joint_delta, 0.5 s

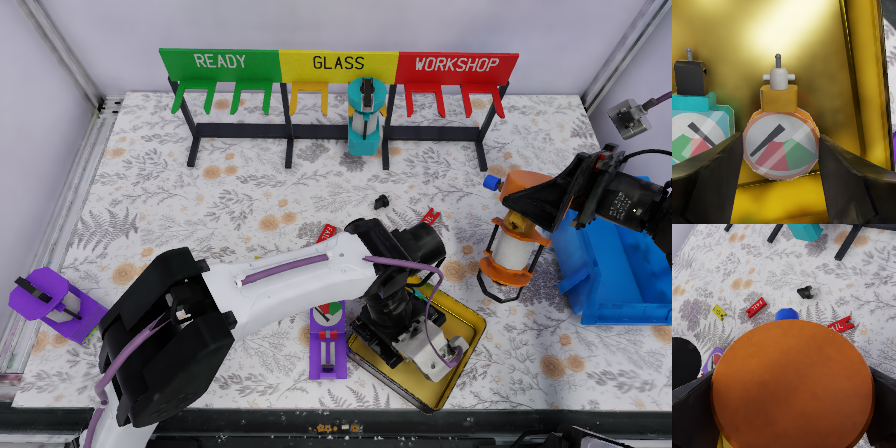R joints -18 75 56 -16 -58 -2, 344 -262 233, 66 68 -30, 53 -72 -45, 87. L joints -58 125 96 -55 29 81, 191 -88 36, -36 -34 -87, -65 76 -4, 56. Camera 14 7 708, 50 0 -87, 1 -100 1

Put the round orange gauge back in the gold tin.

R500500500500500500460 L493501481512490491459
